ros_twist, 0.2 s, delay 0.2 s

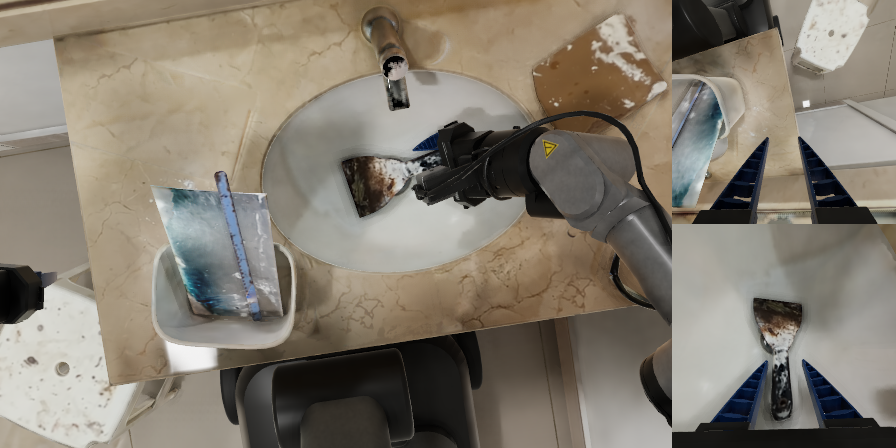R 367 -177 -87, 12 54 -84, 95 19 25, 48. L 296 322 177, -1 -8 -100, 20 98 -8, 40. Camera 317 -42 831, -2 2 -100, -15 -99 -2

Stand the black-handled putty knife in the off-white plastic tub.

right_twist: {linear: {x: 0.002, y: 0.000, z: -0.001}, angular: {x: 0.00, y: 0.00, z: 0.00}}
right_gripper: {position: 0.048}
left_twist: {linear: {x: 0.000, y: 0.000, z: 0.000}, angular: {x: 0.00, y: 0.00, z: 0.00}}
left_gripper: {position: 0.041}
